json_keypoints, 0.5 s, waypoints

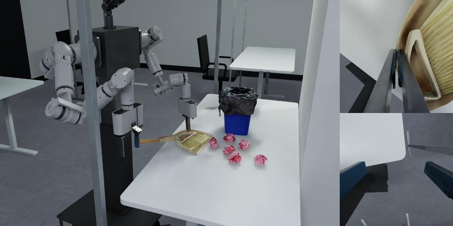R 414 -433 226, 1 -1 -100, -3 -100 1, 94. L 362 246 60, 6 4 -100, 85 -53 3, 3. Base. Camera 1165 -1457 846, -45 82 -34, 88 48 0
{"right": {"points": [412.4, -431.2, 345.9, 415.6, -375.5, 225.3, 412.4, -489.5, 226.5]}, "left": {"points": [354.8, 241.7, 179.8, 371.5, 240.5, 60.4, 352.4, 252.4, 59.8]}, "base": [0.0, 0.0, 0.000]}

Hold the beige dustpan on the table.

{"right": {"points": [412.4, -431.0, 346.2, 415.7, -375.4, 225.6, 412.6, -489.3, 226.8]}, "left": {"points": [358.0, 241.5, 176.7, 371.3, 242.5, 57.0, 354.4, 253.1, 56.9]}}
